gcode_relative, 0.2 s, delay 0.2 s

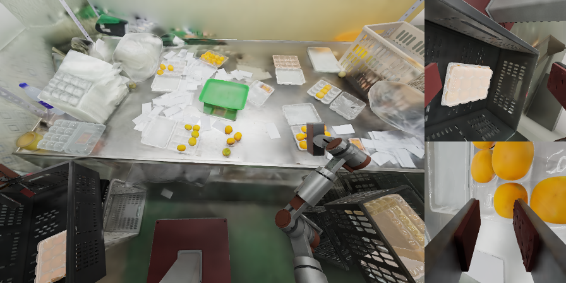R 703 -706 97, 57 -30 -76, -81 -10 -57, 25. L 398 591 167, -52 -50 -70, -51 -48 72, 84. Camera 333 -175 764, 46 -1 -89, -2 -100 0

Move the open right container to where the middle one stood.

T1 G91 G1 X-21.8 Y-19.5 Z-4.2 A5.7 B0.7 C3.2 S24.7
